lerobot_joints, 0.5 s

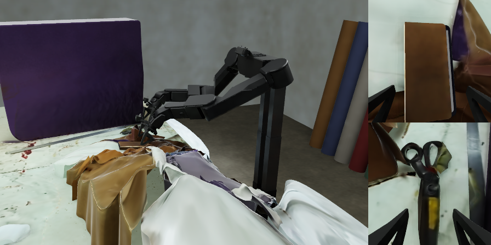R joints -21 38 -4 -63 -34 42 47, 507 -442 61, 64 27 -72, 39 -92 0, 61. L joints 63 11 -85 41 84 44 -28, 627 -107 71, 63 -14 -77, -12 -99 8, 99. Camera 1047 1677 831, -33 -88 -34, -94 35 0
{"right_j1.pos": -21.0, "right_j2.pos": 37.8, "right_j3.pos": -3.8, "right_j4.pos": -63.4, "right_j5.pos": -34.2, "right_j6.pos": 41.9, "right_j7.pos": 47.4, "right_grip.pos": 61, "left_j1.pos": 63.2, "left_j2.pos": 10.5, "left_j3.pos": -84.7, "left_j4.pos": 41.3, "left_j5.pos": 84.3, "left_j6.pos": 43.8, "left_j7.pos": -27.6, "left_grip.pos": 99}

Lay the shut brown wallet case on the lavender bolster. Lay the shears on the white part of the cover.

{"right_j1.pos": -20.7, "right_j2.pos": 37.8, "right_j3.pos": -3.8, "right_j4.pos": -63.4, "right_j5.pos": -34.1, "right_j6.pos": 41.9, "right_j7.pos": 47.3, "right_grip.pos": 61, "left_j1.pos": 63.7, "left_j2.pos": 10.7, "left_j3.pos": -84.8, "left_j4.pos": 41.3, "left_j5.pos": 84.2, "left_j6.pos": 44.1, "left_j7.pos": -27.6, "left_grip.pos": 100}
